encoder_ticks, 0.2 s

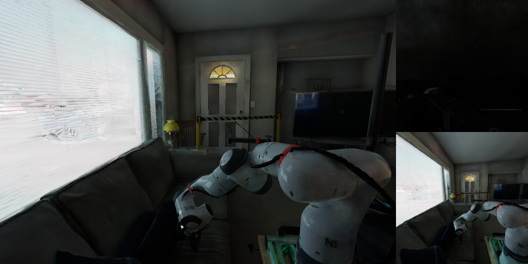R joints -66 97 38 -65 67 174 -143, 575 -434 208, 71 -3 -71, 2 100 -2, 88. Camera 235 463 991, 16 -97 -16, -99 -16 -3
1292,3153,2478,1313,2806,4031,426,88

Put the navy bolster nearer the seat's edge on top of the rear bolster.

1276,3016,2475,1165,2862,4045,430,88
